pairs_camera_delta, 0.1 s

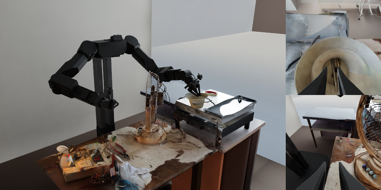R -184 60 1819, 58 7 81, 79 21 -58, 24. L 377 -2 1803, 47 84 -25, -74 23 -63, 19. Camera 904, 0 -94 -34

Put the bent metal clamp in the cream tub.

R: position x=+0 y=+0 z=+1 rotation rx=+0.3 ry=-0.3 rz=+0.0 grip=+1 | L: position x=-2 y=+9 z=+5 rotation rx=+0.7 ry=-0.1 rz=+0.7 grip=+2
